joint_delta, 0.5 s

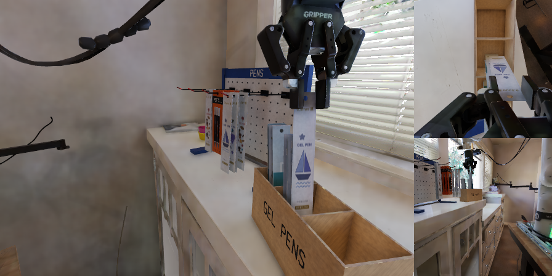R joints -26 1 -5 -98 -10 99 -85, 466 -336 240, -10 -14 -99, -83 56 0, 33. Camera 163 -463 272, 66 70 -27, 73 -68 0

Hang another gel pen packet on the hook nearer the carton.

R509432507511498420599486
